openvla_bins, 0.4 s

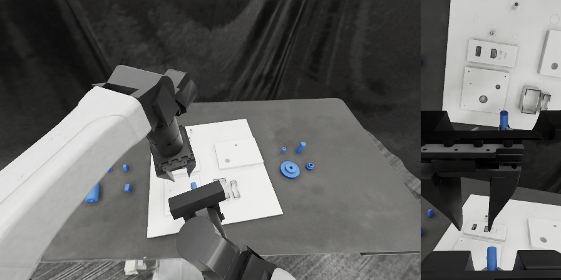R -34 147 458, -31 -51 80, 94 -31 16, 11. L -72 88 433, 0 46 89, 95 -28 14, 35. Camera 544, -2 -61 -79

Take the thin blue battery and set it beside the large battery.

120 131 129 128 126 127 0 137 132 127 128 128 127 123
